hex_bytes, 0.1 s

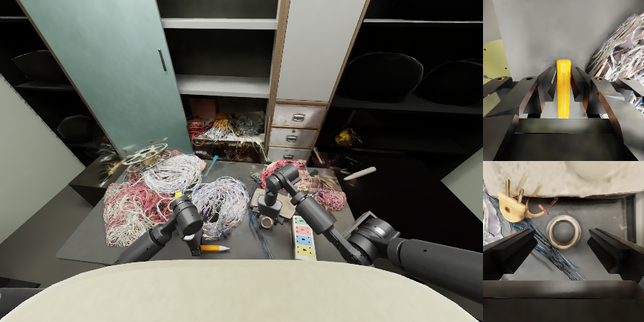R 126 756 393, 7 99 15, 91 0 -41, 72. L -180 776 272, 0 100 -1, 1 1 100, 21. Base. Camera 800, 0 68 73, 100 0 0

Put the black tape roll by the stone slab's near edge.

80B8017C47FD8007F5227800800800800800800CDB800800800
